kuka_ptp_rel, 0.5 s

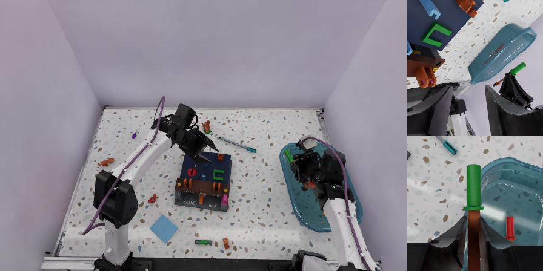R joints -10 65 46 -18 -22 -22, 334 -312 176, 80 23 -56, 34 -93 10, 16. L joints -28 114 107 -56 24 -76, 367 -2 197, 15 -55 -82, 63 -58 51, 45. Camera -94 14 996, 56 1 -83, 1 -100 -1

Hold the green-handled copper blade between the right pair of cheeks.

R: PTP_REL {A1 9.54, A2 4.92, A3 -5.61, A4 14.82, A5 2.29, A6 -2.22}
R: GRIP(0.0)
L: PTP_REL {A1 -2.20, A2 3.83, A3 0.19, A4 2.55, A5 -0.34, A6 -2.32}
L: GRIP(46.1)
